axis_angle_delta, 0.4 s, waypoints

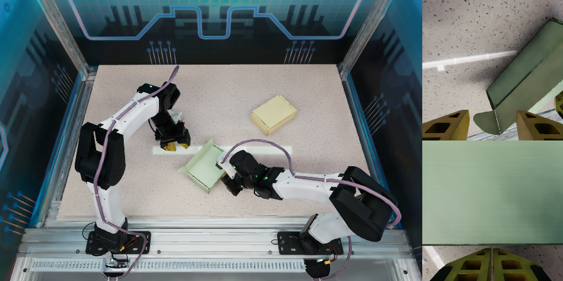R 213 -41 39, 40 49 -78, 78 -63 0, 0. L 298 118 99, -19 -32 -93, 3 -95 32, 39. Camera -167 7 946, 50 0 -86, 0 -100 0

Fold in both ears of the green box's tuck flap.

right position: 0.0 0.0 0.0; rotation: -0.78 0.62 0.01 0.1
left position: -1.5 1.9 -1.4; rotation: 0.13 0.50 0.86 33.5; gripper: 4.8
